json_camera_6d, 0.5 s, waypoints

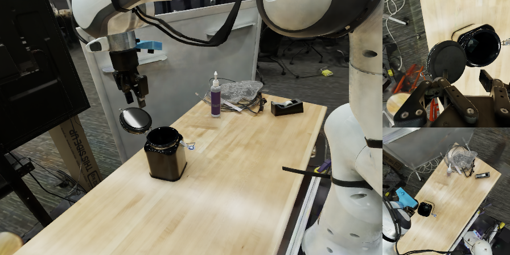R -176 -78 706, 10 84 53, 75 29 -60, 57. Camera 599, -6 -81 -58
{"arm": {"position": [-0.176, -0.078, 0.706], "rotation": [0.657, -0.456, 0.600, 0.747, 0.290, -0.599], "gripper": 0.057}}

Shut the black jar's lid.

{"arm": {"position": [-0.235, -0.077, 0.749], "rotation": [0.453, -0.543, 0.707, 0.872, 0.103, -0.479], "gripper": 0.057}}
